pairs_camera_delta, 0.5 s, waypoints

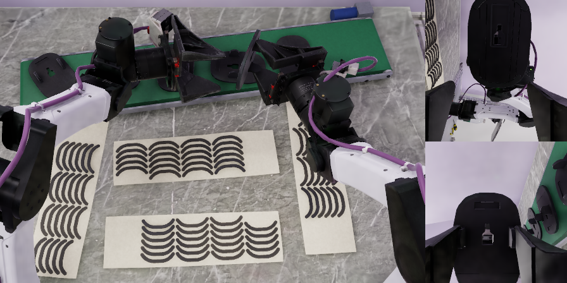R 95 -163 813, -35 -80 49, -6 54 84, 64. L 4 -134 797, 96 -16 21, 9 -55 -83, 86. Camera 863, 2 -39 -92

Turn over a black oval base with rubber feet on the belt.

R: grip=-15 | L: position x=+28 y=+31 z=-21 rotation rx=+2.8 ry=-0.3 rz=+2.2
